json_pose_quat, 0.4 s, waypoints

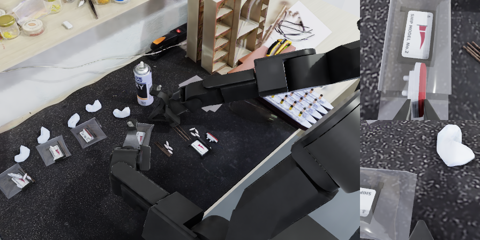R 572 144 20, 55 58 -60, 72 -69 0, 0. L 492 273 25, 46 -48 -75, -72 -69 0, 10. Camera -66 626 920, 48 -45 -75, -69 -72 0
{"right": {"position": [0.572, 0.144, 0.020], "rotation": [0.175, -0.824, -0.351, -0.409], "gripper": 0.000}, "left": {"position": [0.492, 0.273, 0.025], "rotation": [0.139, 0.860, -0.368, 0.324], "gripper": 0.010}}

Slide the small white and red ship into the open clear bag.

{"right": {"position": [0.571, 0.146, 0.021], "rotation": [0.177, -0.823, -0.351, -0.410]}, "left": {"position": [0.492, 0.274, 0.025], "gripper": 0.005}}
